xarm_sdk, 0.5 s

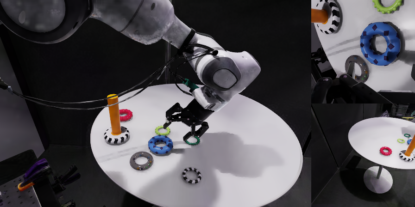R 579 -147 82, -39 46 -80, 57 -56 -60, 88. Camera 178 -483 491, 60 64 -48, 73 -69 -1
arm.set_servo_cartesian([579.3, -146.8, 82.3, -143.0, -2.7, 43.4])
arm.set_gripper_position(850)

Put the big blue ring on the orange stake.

arm.set_servo_cartesian([590.1, -155.3, 71.8, -140.2, -0.2, 33.9])
